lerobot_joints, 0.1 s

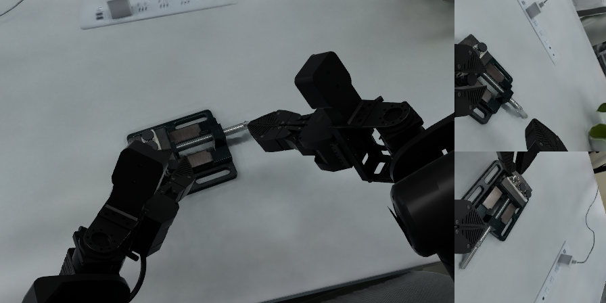R joints -15 -21 14 -124 3 73 42, 526 -108 107, 54 51 -67, 69 -72 2, 0. L joints -5 1 -24 -126 -42 65 -42, 504 25 101, 72 -36 -59, -58 -79 -22, 18. Camera 155 24 780, 46 -10 -88, -22 -98 0
{"right_j1.pos": -14.8, "right_j2.pos": -20.6, "right_j3.pos": 14.0, "right_j4.pos": -124.2, "right_j5.pos": 2.7, "right_j6.pos": 73.4, "right_j7.pos": 41.8, "right_grip.pos": 0, "left_j1.pos": -5.0, "left_j2.pos": 0.9, "left_j3.pos": -24.3, "left_j4.pos": -125.8, "left_j5.pos": -42.0, "left_j6.pos": 65.0, "left_j7.pos": -41.8, "left_grip.pos": 16}

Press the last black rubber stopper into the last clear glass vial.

{"right_j1.pos": -17.5, "right_j2.pos": -19.8, "right_j3.pos": 17.6, "right_j4.pos": -120.6, "right_j5.pos": 2.6, "right_j6.pos": 71.5, "right_j7.pos": 42.2, "right_grip.pos": 0, "left_j1.pos": -1.2, "left_j2.pos": 0.5, "left_j3.pos": -19.2, "left_j4.pos": -126.0, "left_j5.pos": -32.9, "left_j6.pos": 58.2, "left_j7.pos": -34.6, "left_grip.pos": 10}
